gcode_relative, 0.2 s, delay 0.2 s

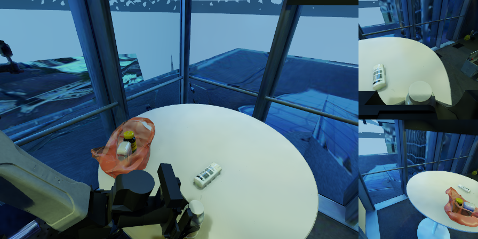R 372 -230 90, 80 -50 -33, -53 -85 0, 52. Camera 151 -358 553, 65 54 -54, 65 -76 4

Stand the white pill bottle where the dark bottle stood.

G91 G1 X6.4 Y-9.2 Z6.6 A-1.2 B-2.2 C-0.1 S10.7
